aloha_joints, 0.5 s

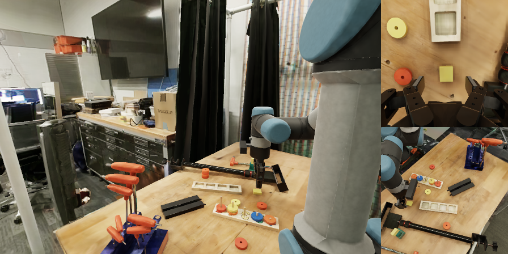R joints -228 -89 127 -128 -90 -80, 376 -222 60, 0 0 -100, 52 -85 0, 65. Camera 84 462 465, 68 -69 -24, -71 -70 -2
[-3.984, -1.553, 2.214, -2.228, -1.575, -1.393, 0.77]

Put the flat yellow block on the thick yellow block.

[-3.994, -1.492, 2.252, -2.327, -1.567, -1.429, 0.50]
